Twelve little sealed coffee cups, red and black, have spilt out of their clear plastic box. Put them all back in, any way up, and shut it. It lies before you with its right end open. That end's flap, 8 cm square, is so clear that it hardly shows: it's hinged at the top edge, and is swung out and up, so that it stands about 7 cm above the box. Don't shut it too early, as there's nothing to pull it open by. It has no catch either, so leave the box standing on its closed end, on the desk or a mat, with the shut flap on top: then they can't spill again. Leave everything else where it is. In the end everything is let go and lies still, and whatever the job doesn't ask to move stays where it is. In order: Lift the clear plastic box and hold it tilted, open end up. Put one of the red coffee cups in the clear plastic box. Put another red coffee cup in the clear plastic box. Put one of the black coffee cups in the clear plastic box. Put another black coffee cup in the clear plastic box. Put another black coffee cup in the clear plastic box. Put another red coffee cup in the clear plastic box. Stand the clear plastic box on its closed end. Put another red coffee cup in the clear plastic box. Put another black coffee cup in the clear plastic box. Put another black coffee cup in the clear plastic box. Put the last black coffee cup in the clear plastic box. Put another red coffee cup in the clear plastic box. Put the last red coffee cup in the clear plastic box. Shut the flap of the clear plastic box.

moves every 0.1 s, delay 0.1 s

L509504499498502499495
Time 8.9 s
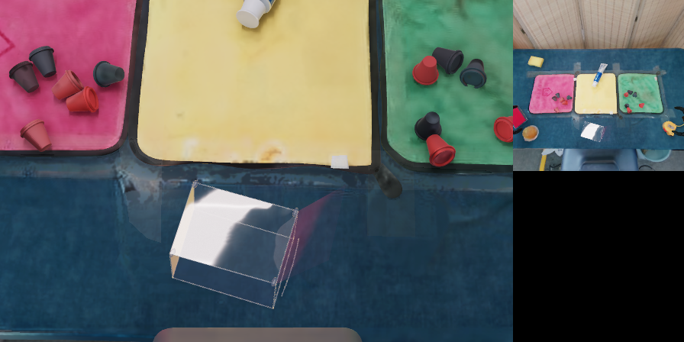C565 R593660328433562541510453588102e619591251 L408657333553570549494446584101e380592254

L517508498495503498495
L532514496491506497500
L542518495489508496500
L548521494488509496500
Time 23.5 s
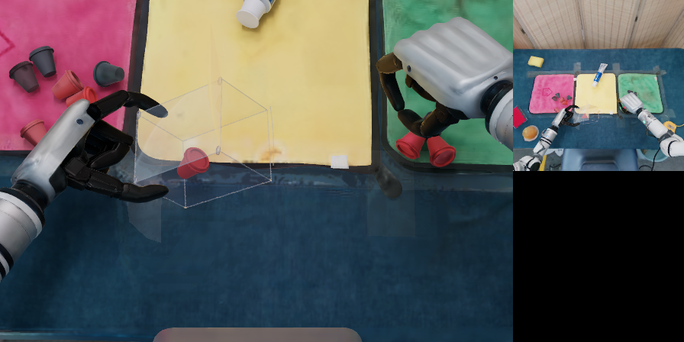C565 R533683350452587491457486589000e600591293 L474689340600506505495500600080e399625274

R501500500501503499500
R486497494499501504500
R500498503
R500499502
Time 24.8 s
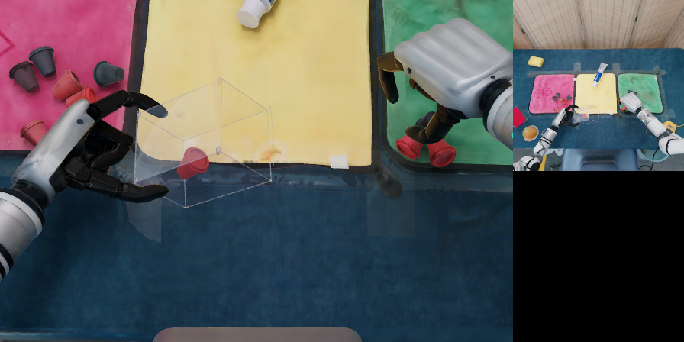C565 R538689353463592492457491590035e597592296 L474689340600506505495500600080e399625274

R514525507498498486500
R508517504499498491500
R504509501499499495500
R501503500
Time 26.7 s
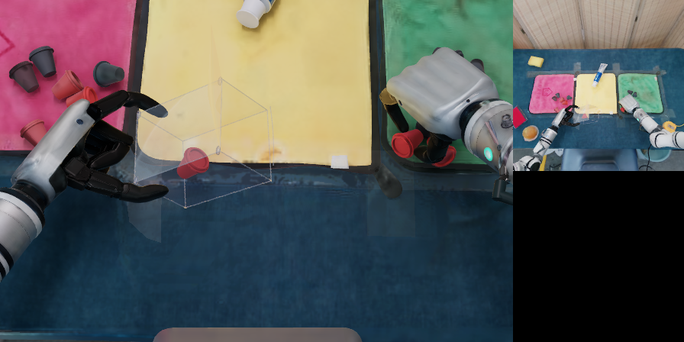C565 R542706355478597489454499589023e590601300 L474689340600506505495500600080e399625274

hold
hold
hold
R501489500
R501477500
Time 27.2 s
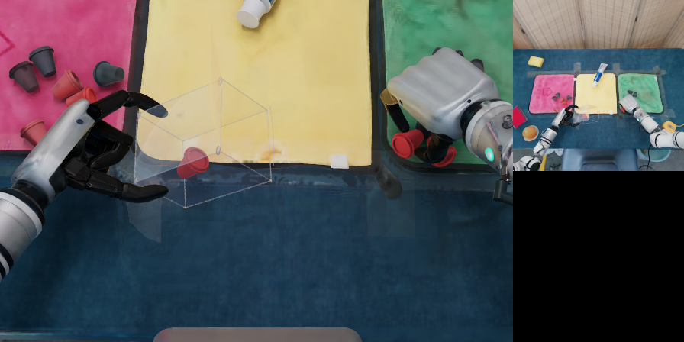C565 R542705354478597488454500589023e590598300 L474689340600506505495500600081e399625274

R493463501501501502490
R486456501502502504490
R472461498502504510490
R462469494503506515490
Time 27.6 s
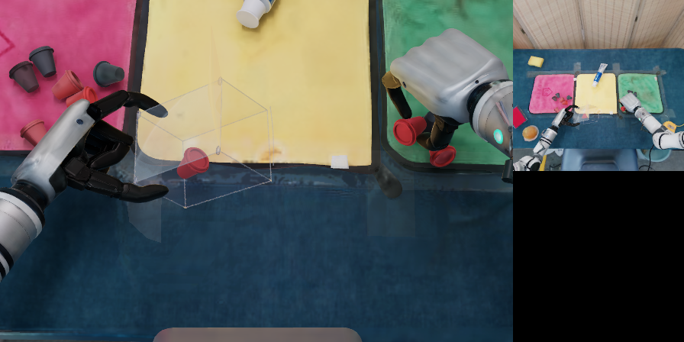C565 R537691353471595490457497590023e591591300 L474689340600506505495500600081e399625274

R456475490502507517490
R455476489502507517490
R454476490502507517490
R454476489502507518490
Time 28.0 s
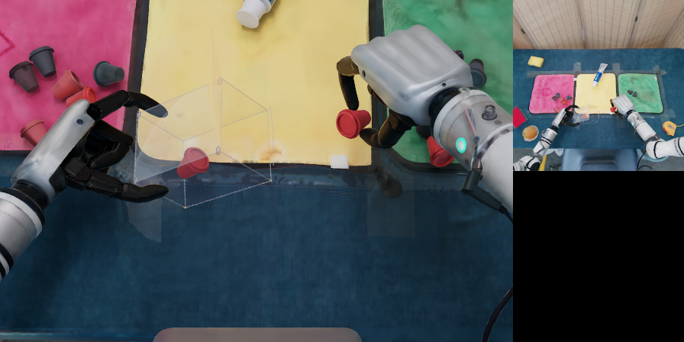C565 R519682348449586495468487594023e590596301 L474689340600506505495500600081e399625274

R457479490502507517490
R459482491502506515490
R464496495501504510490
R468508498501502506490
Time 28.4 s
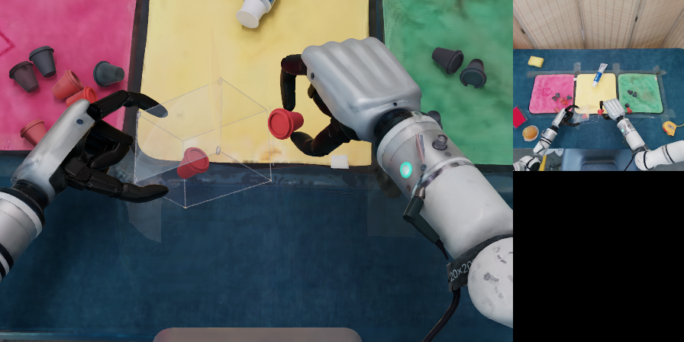C565 R503677344433574501479480596023e585607301 L474689340600506505495500600081e399625274

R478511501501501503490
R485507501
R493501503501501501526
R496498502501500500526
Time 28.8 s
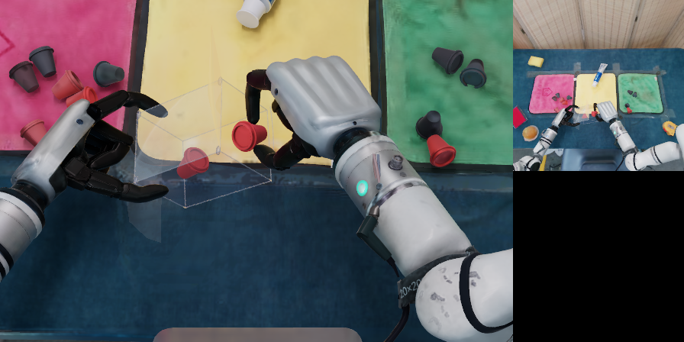C565 R497682343432573501480480596023e579614301 L474689340600506505495500600081e399625274

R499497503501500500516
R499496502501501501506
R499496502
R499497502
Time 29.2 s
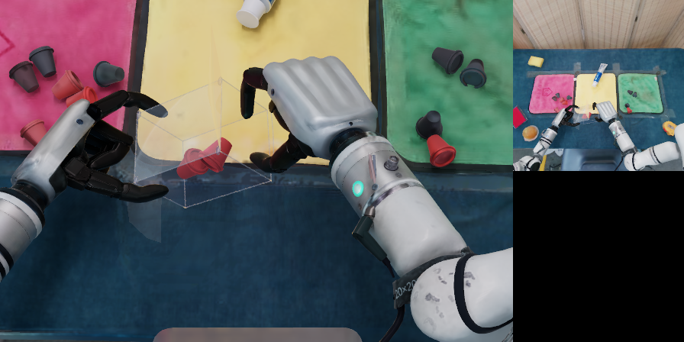C565 R497681344432573502481480596038e579614301 L474689340600506505495500600081e399625274

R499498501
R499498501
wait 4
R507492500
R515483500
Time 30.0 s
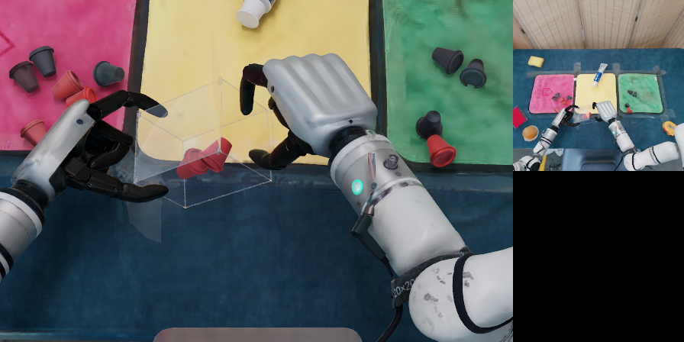C565 R497680343431573502480479596038e580613301 L474689340600506505495500600081e399625274

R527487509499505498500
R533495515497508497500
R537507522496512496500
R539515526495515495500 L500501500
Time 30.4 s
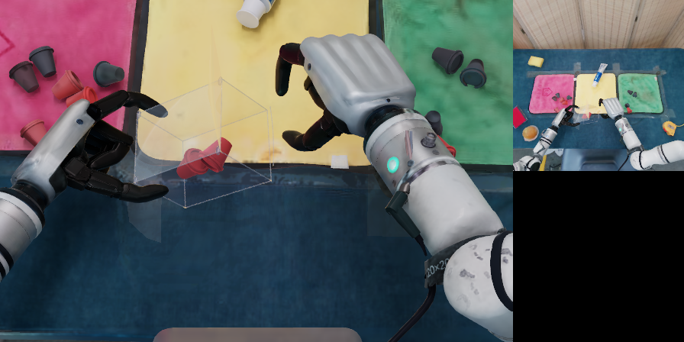C565 R509677349434575506489483598038e584608301 L474689340600506505495500600081e399625274

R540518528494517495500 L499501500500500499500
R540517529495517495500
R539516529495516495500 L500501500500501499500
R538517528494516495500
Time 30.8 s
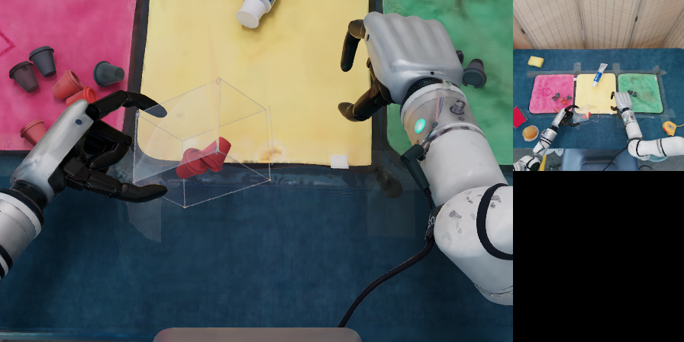C565 R526685361442580515512490599038e583607302 L474689340600504505495500600081e399625274

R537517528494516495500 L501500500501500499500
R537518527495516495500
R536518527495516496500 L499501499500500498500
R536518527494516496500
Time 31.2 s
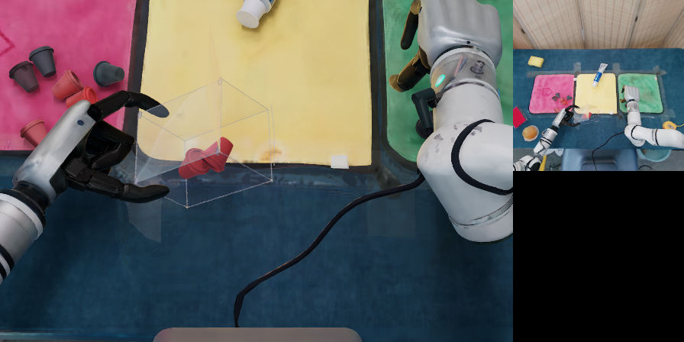C565 R542692373453586522535495594038e579607304 L474689340600503505495500600081e400626274

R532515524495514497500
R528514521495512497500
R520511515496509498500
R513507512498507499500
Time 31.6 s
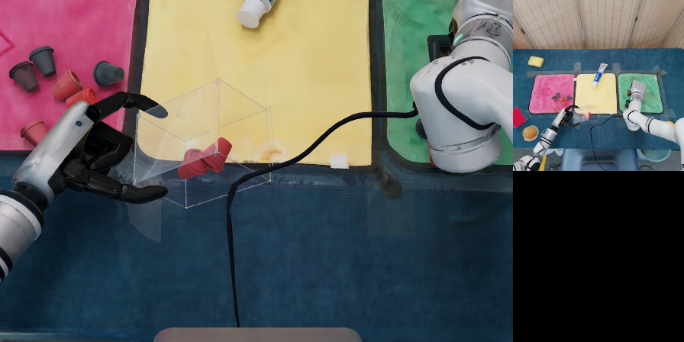C565 R554697382462589524551499586038e574609305 L474689340600503505495500600081e400626274

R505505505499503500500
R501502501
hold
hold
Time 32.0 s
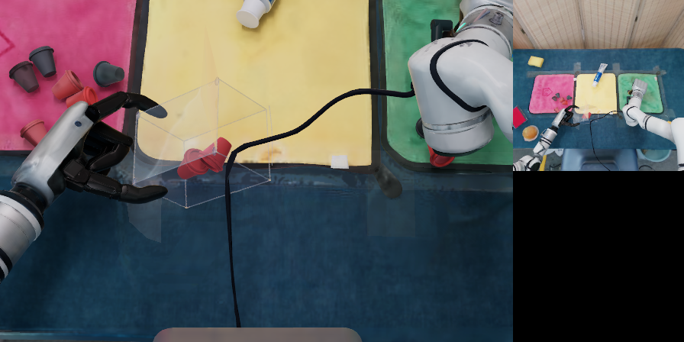C565 R556698384463590524553499585038e571611305 L474689340600502505495500600081e400626274

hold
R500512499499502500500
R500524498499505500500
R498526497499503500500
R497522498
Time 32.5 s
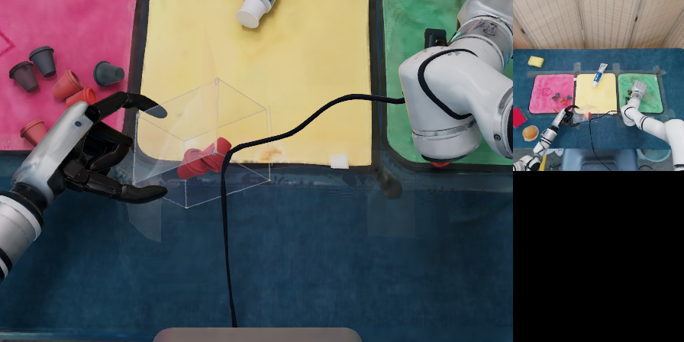C565 R556705383463590525557500582038e568614305 L474689340600502505495500600081e400626274

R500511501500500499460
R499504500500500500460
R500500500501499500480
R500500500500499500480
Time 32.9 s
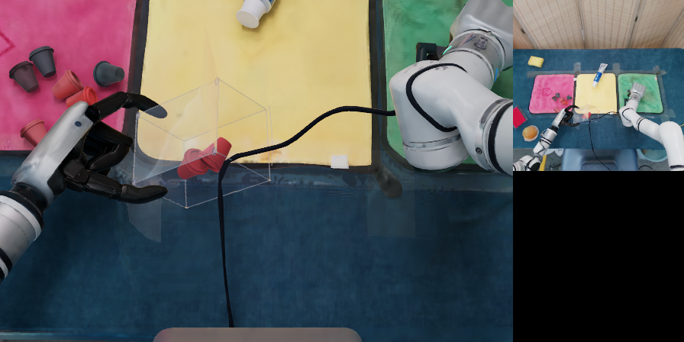C565 R555708383463590525556500583025e565618304 L474689340600502505495500600081e400626274

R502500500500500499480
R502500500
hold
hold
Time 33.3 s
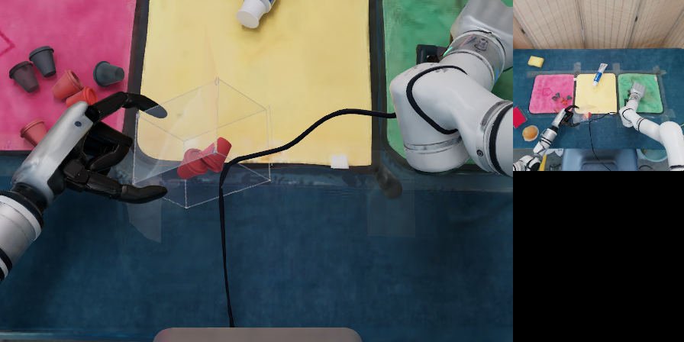C565 R556708383464590525556500583025e566617304 L474689340600502505495500600081e400626274

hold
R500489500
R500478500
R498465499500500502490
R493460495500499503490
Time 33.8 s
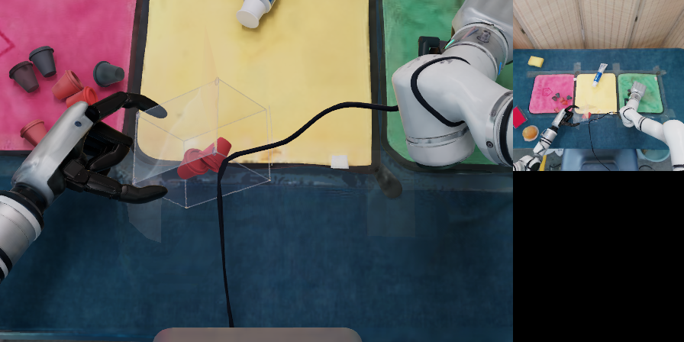C565 R554701382463590524555501583025e570612305 L474689340600502505495500600081e400626274

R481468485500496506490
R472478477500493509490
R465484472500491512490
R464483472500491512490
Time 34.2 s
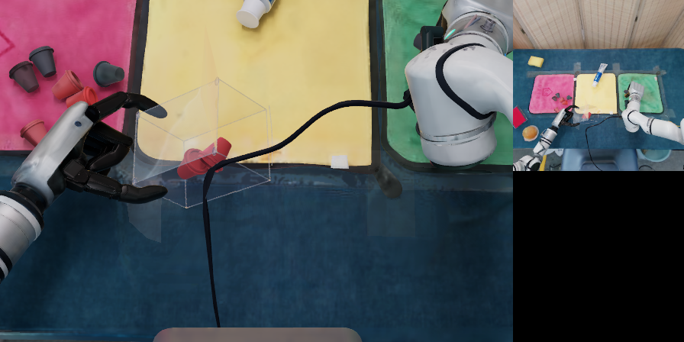C565 R543690374450584520547507588025e578605305 L474689340600502505495500600081e400626274

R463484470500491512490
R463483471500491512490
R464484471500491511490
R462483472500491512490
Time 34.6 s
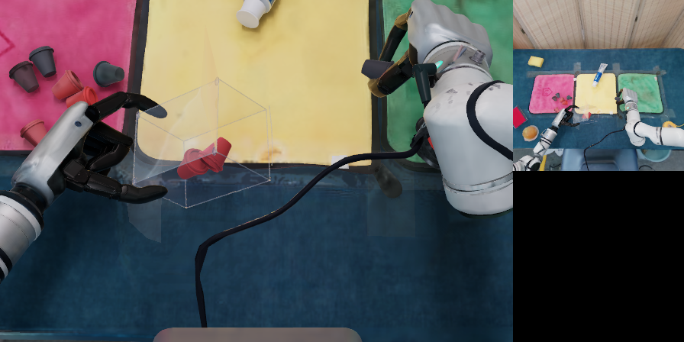C565 R527684361434574511533515593025e584603303 L474689340600502505495500600081e400626274

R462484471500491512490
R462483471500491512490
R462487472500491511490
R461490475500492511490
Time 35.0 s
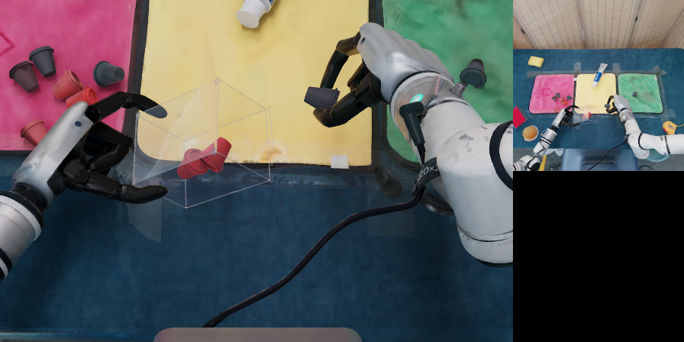C565 R511678349422562502518519597025e585605301 L474689340600502505495500600081e400626274

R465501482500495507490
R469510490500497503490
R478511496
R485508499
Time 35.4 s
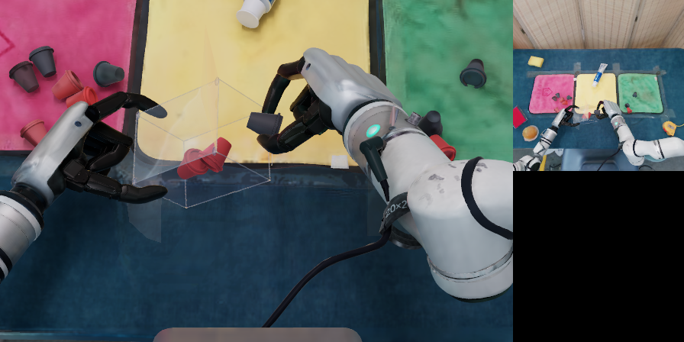C565 R498679343418557497511520597025e582610302 L474689340600502505495500600081e400626274

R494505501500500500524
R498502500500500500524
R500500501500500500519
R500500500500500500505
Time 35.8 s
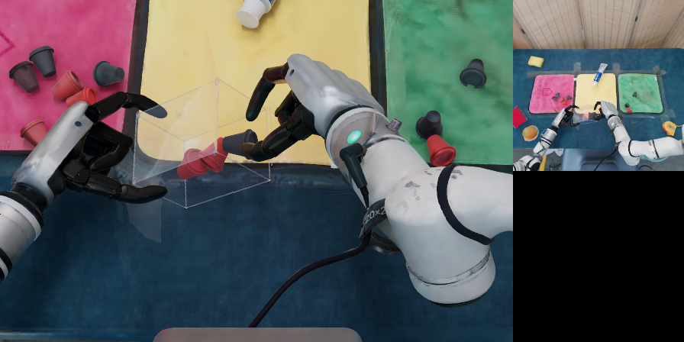C565 R496681343418557497511520597038e579612302 L474689340600502505495500600081e400626274

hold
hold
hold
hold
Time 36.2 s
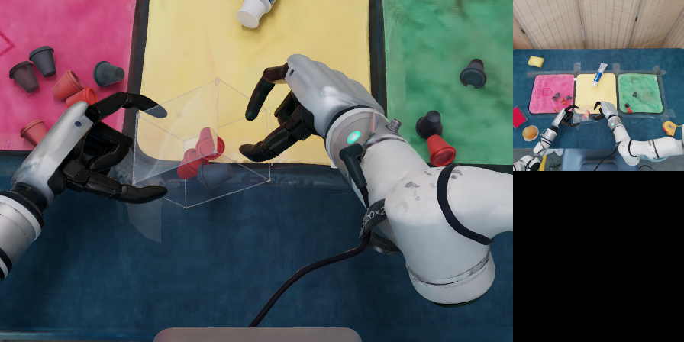C565 R496681343418557497511520597038e579611302 L474689340600502505495500600081e400626274

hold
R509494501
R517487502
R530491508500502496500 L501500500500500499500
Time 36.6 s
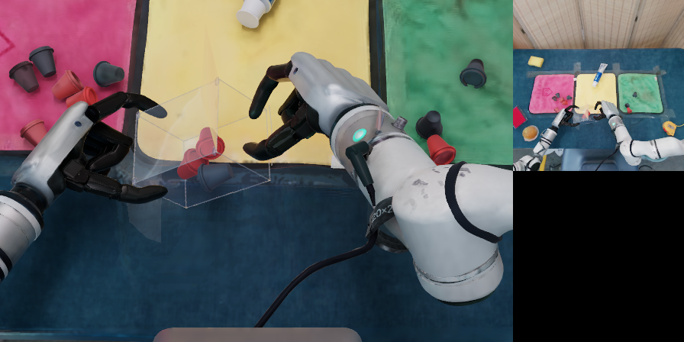C565 R500678344418557497511520597038e582608302 L474689340600502505495500600081e400626274

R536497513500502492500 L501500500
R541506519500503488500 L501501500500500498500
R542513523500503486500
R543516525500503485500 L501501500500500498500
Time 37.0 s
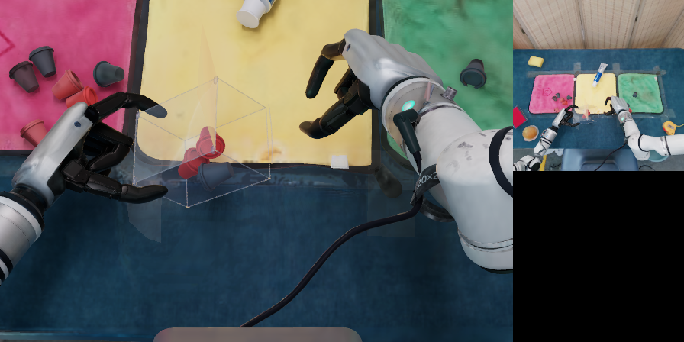C565 R516680351428569500517517597038e586601302 L474689340600500505495500600081e401627274

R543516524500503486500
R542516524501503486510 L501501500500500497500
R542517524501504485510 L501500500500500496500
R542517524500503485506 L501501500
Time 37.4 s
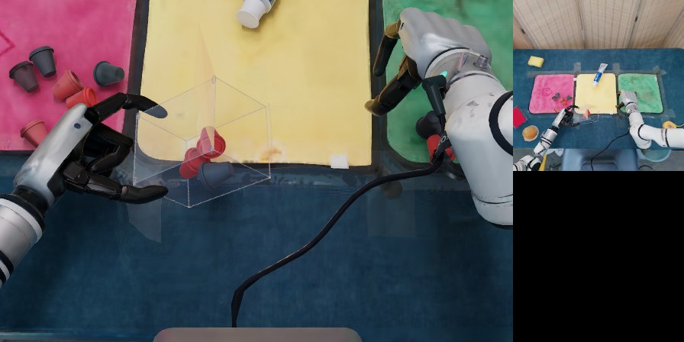C565 R534687362445583505525511596044e585598303 L474689340600497506494500600081e402628274

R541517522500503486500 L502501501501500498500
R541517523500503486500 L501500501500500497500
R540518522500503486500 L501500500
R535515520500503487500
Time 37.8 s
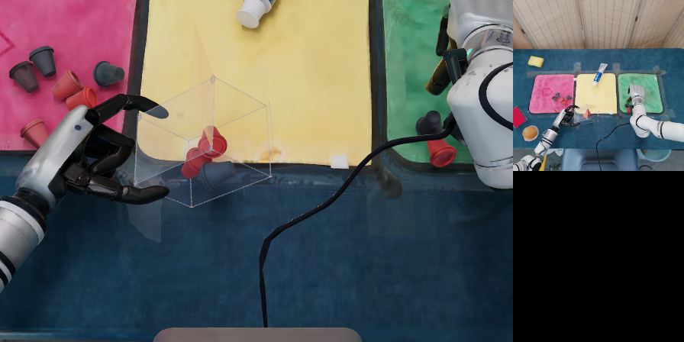C565 R552694372464593508531504595045e581599305 L474690341600495506494500600081e403629274

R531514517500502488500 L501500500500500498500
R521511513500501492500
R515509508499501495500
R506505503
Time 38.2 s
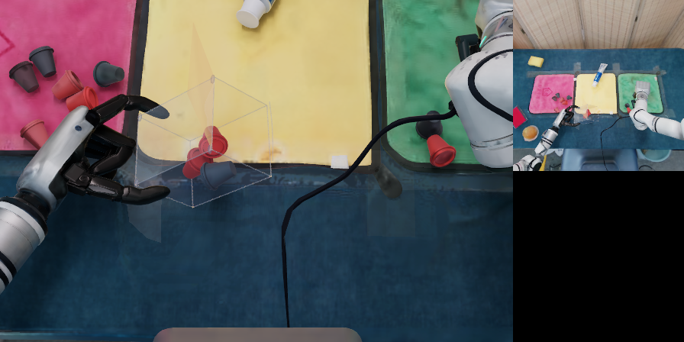C565 R563698378477597508534500594045e577602306 L474690340600494505495500600081e403630274

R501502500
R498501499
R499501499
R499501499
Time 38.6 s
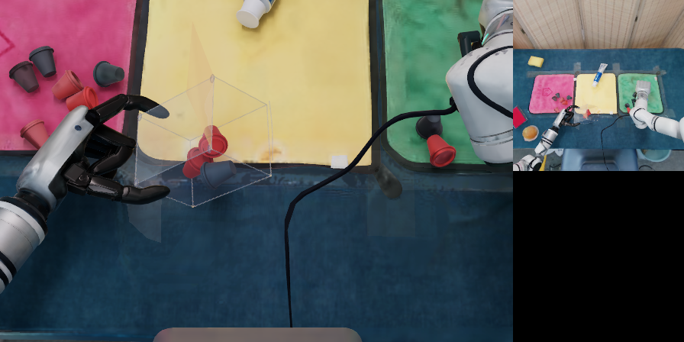C565 R563698378477597508534500594045e576604306 L474690341600493506494500600081e403630274

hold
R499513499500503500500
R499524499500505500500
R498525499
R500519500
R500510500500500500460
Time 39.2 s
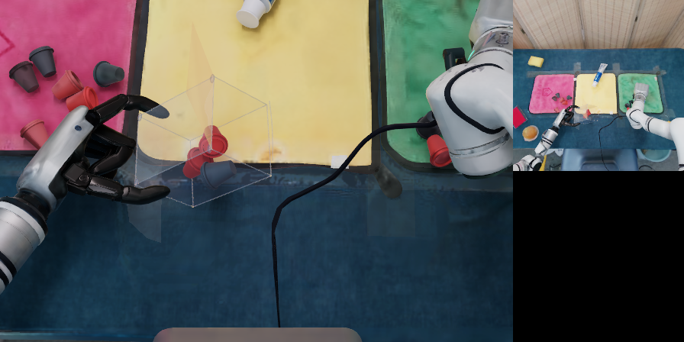C565 R563707378478597509538500592045e572610305 L474690341600493506494500600081e403630274

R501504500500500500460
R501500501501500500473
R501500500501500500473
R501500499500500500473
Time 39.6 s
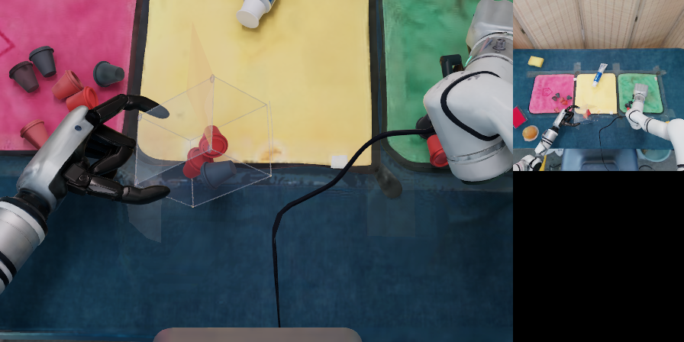C565 R563708378477597510538500592032e572611305 L474690341600493506494500600081e403630274

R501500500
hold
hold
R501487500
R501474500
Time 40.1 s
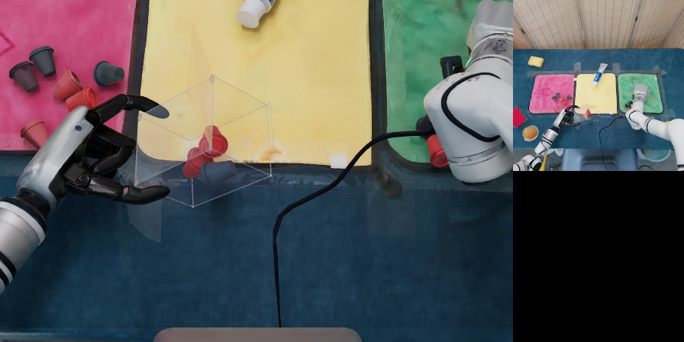C565 R563707377477597508538501593032e573609305 L474690341600493506494500600081e403630274

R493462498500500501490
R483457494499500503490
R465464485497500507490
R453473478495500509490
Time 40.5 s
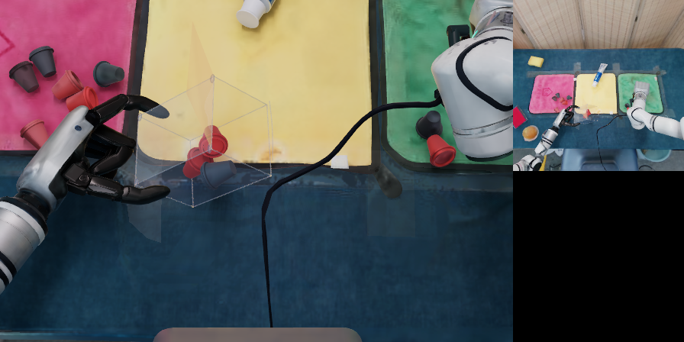C565 R556692374473596507539505592032e575599307 L474690341600493506494500600081e403630274

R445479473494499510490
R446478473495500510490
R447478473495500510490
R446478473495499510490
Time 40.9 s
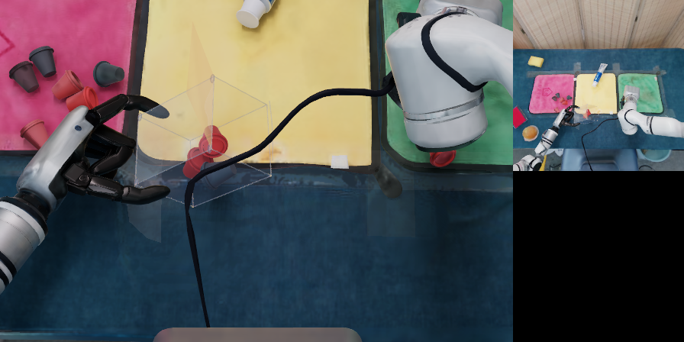C565 R534684362459591498536519591032e572592309 L474690341600493506494500600081e403630274

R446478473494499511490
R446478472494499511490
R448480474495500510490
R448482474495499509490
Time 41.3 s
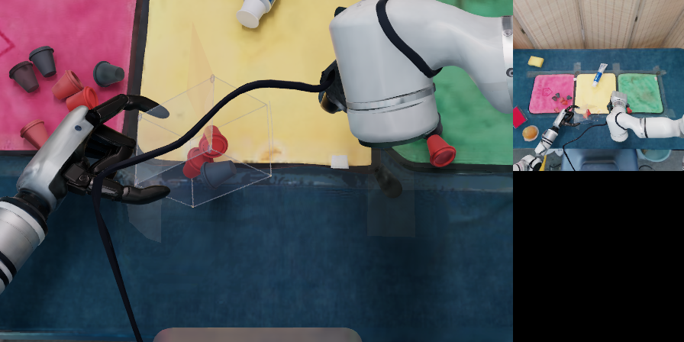C565 R513676350446583490533532589032e565589311 L474690341600493506494500600081e403630274

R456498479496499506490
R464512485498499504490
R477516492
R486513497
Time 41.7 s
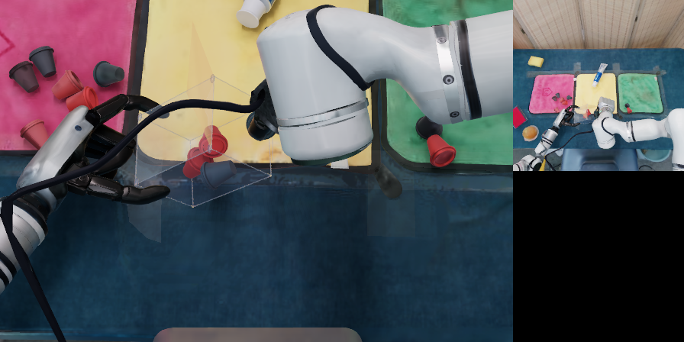C565 R498678343440579486529538588032e557591312 L474690341600493506494500600081e403630274

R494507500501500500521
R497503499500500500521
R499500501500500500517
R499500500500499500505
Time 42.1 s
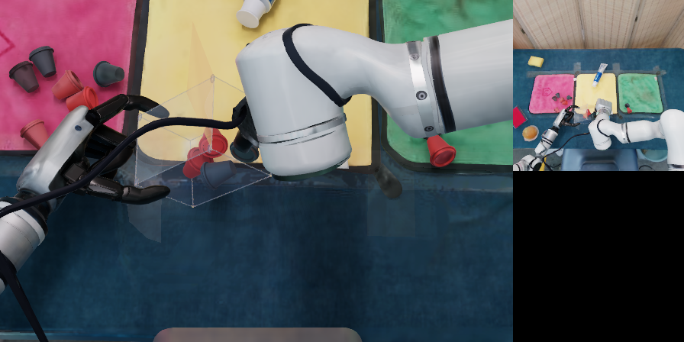C565 R497680343440579487530537588042e555593312 L474690341600493506494500600081e403630274

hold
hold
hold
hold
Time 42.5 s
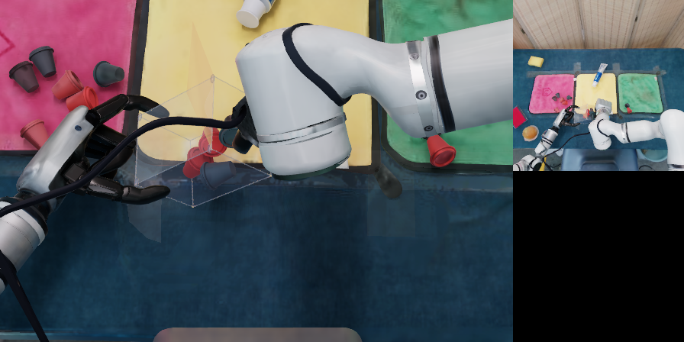C565 R496680343440579486529537588042e556593312 L474690341600493506494500600081e403630274

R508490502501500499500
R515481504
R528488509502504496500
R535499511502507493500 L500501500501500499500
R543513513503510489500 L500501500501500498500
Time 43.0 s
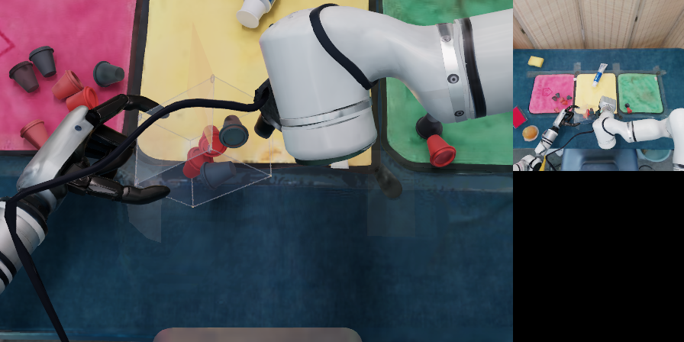C565 R506676346444582490534534588042e559591312 L474690341600492506494500600081e404630274

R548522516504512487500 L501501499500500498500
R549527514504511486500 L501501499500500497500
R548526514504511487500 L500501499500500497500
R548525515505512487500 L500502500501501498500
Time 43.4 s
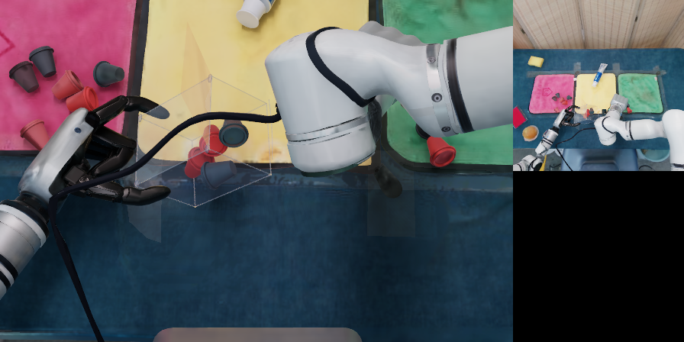C565 R525685353459591504553520582042e557596311 L474690340599490506494500600081e405632273

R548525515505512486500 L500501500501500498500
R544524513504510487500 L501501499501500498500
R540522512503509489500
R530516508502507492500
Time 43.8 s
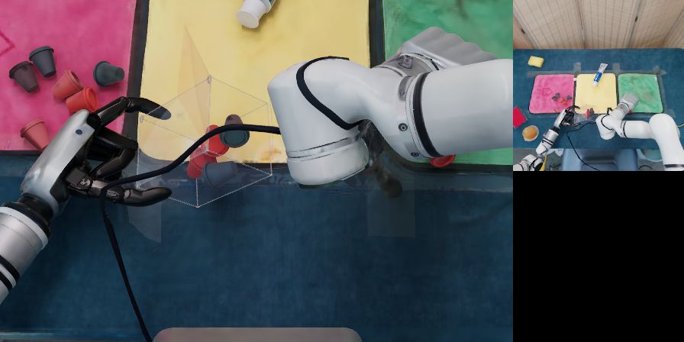C565 R544695359477596515568504574042e553604310 L475690340599487505495499600081e407633273

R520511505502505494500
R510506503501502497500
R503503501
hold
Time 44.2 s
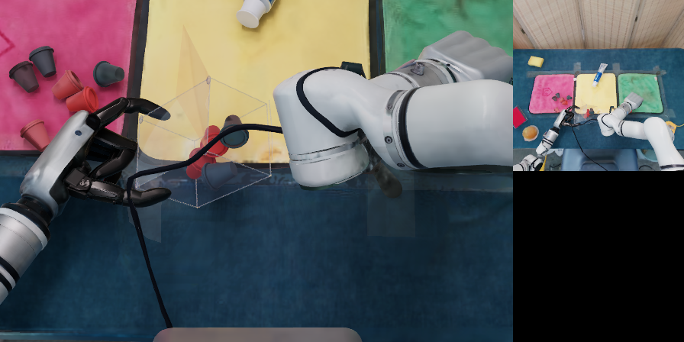C565 R549697360483597517571500571042e551609308 L475690340599487505495499600081e407633273

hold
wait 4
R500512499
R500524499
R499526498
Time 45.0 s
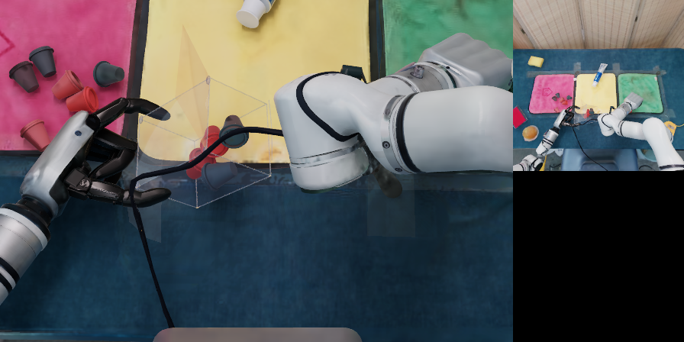C565 R549702360483597517571500571042e550611307 L475690340599487505495499600081e407633273

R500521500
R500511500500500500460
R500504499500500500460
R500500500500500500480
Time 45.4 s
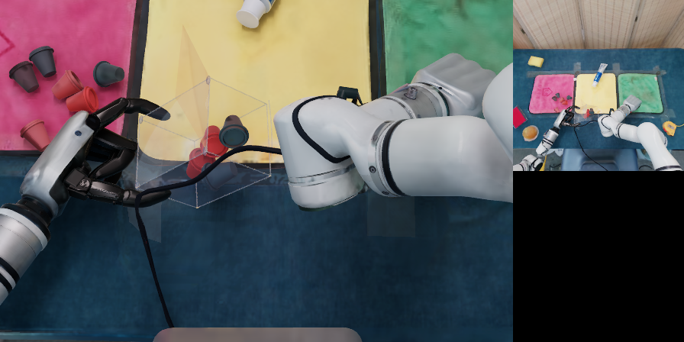C565 R549707360483597517571500571025e549615306 L475690340599487505495499600081e407633273

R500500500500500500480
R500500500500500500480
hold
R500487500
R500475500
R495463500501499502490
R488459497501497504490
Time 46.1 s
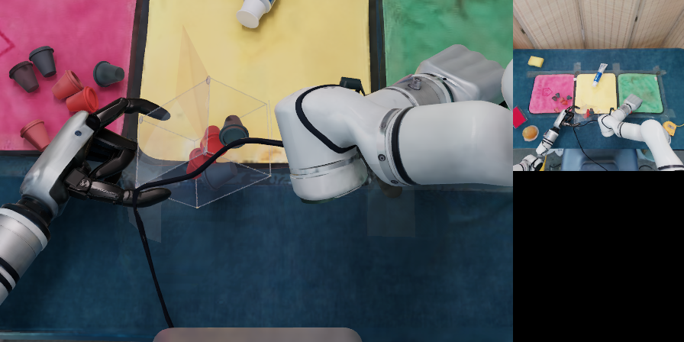C565 R548699360482597517570501572025e552610308 L475690340599487505495499600081e407633273

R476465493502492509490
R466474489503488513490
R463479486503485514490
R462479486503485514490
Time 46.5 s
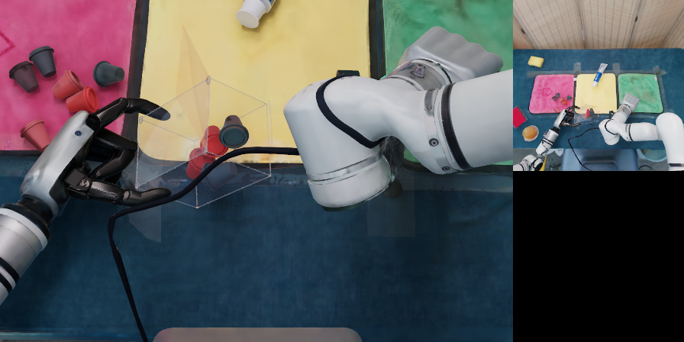C565 R535688355464592516557509582025e561601310 L475690340599487505495499600081e407633273

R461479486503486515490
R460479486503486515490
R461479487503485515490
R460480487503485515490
